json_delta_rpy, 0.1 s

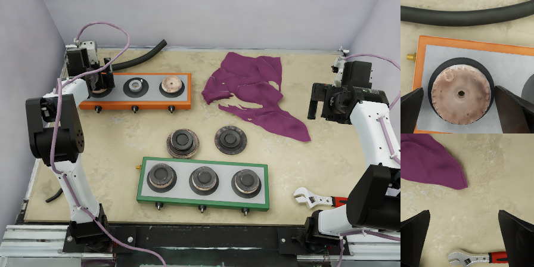R 337 -355 163, 54 -8 -84, -15 -99 0, 87. L 527 386 79, 77 10 -63, 13 -99 0, 87. Camera -175 32 962, 49 -1 -87, 1 -100 1

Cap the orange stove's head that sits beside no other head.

{"right": {"grip": 1.00}, "left": {"position": {"x": -0.3, "y": 0.0, "z": 5.6}, "rotation": {"roll": 0.0, "pitch": 0.0, "yaw": -0.2}, "grip": 1.00}}
